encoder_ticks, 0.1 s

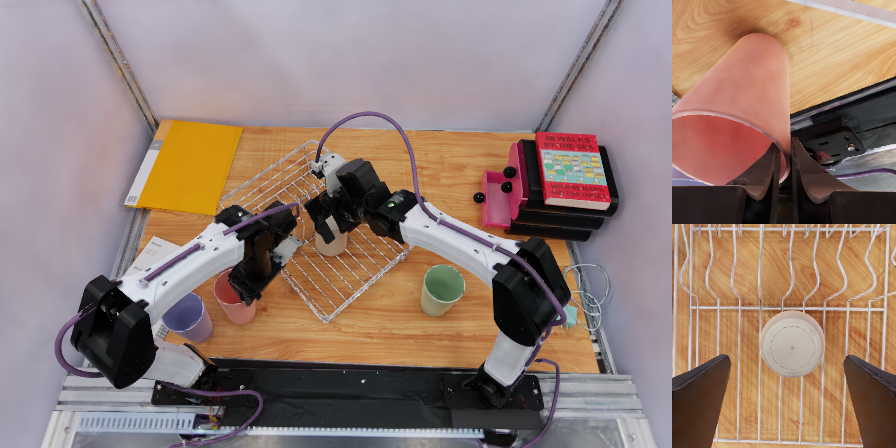R joints 45 100 79 -20 -1 2, 339 30 170, 52 54 -66, 70 -71 -4, 85. L joints -36 82 62 -72 -5 0, 163 205 125, 2 7 -100, -58 -81 -7, 5. Camera -167 9 974, 52 2 -86, 1 -100 -1
2557,3190,2945,1817,2035,2068,85,1643,2977,2748,1224,1996,2050,5

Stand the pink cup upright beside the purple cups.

2558,3179,2946,1798,2053,2058,85,1646,2976,2751,1232,1982,2052,0
